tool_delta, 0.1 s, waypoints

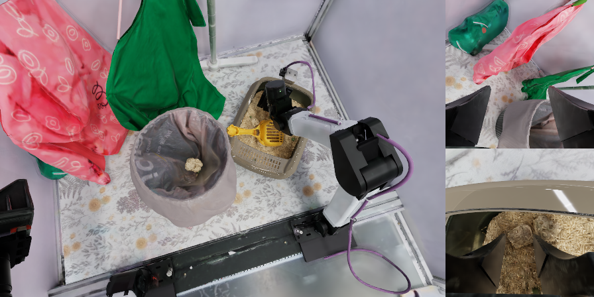R 182 736 411, 8 60 80, 96 18 -23, 41. L -349 353 1, -58 30 76, 50 -61 62, 87. Camera 767, 0 96 27, 100 0 0

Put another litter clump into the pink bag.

R496499502502496496501 L500500500499501501500
